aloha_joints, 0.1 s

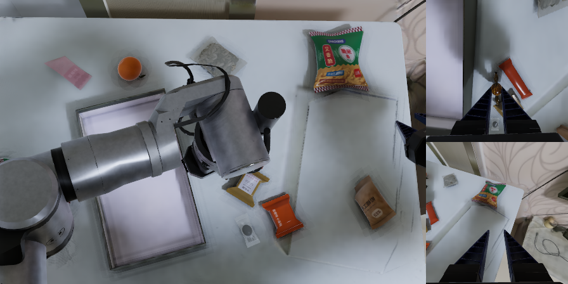R joints -70 -93 83 -112 -68 21 -60, 475 -292 95, 64 30 -71, 41 -91 0, 35. L joints -87 31 -75 -79 77 82 -6, 415 33 25, 12 6 -99, 45 -89 0, 22. Camera 189 38 913, 28 0 -96, 2 -100 0
[-1.511, 0.545, -1.313, -1.378, 1.341, 1.430, -0.110, 0.21, -1.220, -1.630, 1.441, -1.953, -1.182, 0.367, -1.040, 0.34]

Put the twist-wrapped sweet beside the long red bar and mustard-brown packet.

[-1.500, 0.539, -1.321, -1.368, 1.331, 1.417, -0.105, 0.14, -1.220, -1.630, 1.441, -1.953, -1.182, 0.367, -1.040, 0.35]
